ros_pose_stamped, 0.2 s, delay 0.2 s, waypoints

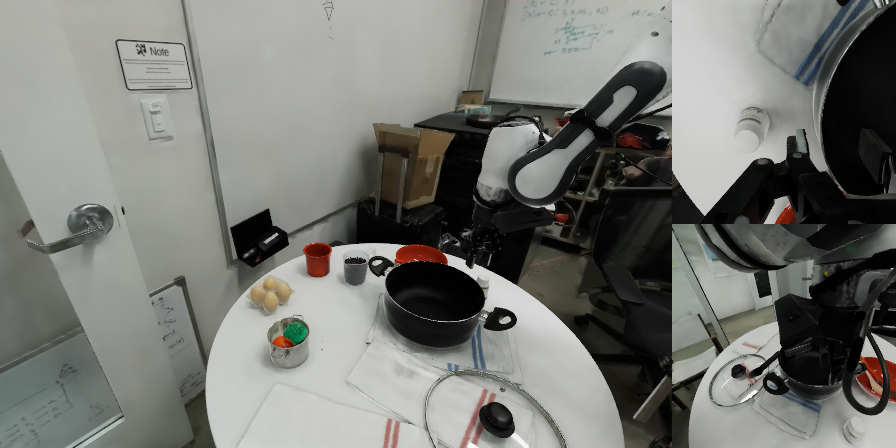R 564 -242 161, 0 1 -100, 59 81 1, 44. Camera 446 528 617, 53 -72 -45, -80 -60 1
pose: {position: {x: 0.5640, y: -0.2418, z: 0.1606}, orientation: {x: -0.309, y: -0.951, z: -0.005, w: 0.004}}
gripper: {position: 0.0440}

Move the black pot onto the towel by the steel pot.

pose: {position: {x: 0.5638, y: -0.2423, z: 0.1128}, orientation: {x: -0.311, y: -0.950, z: 0.000, w: 0.002}}
gripper: {position: 0.0371}
